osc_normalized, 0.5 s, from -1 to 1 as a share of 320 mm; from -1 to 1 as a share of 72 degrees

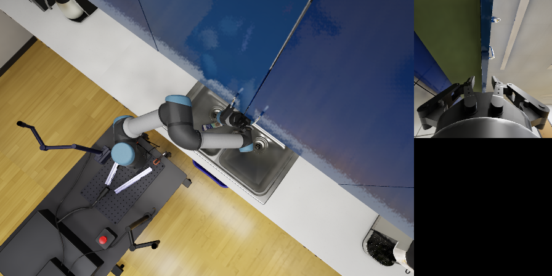R 484 -444 515, 0 -51 86, -100 0 0, 45. Camera 172 -429 1480, 14 11 -98, 61 -79 0

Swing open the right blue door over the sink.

[-0.020, 0.007, 0.086, 0.001, 0.000, -0.001, 0.06]
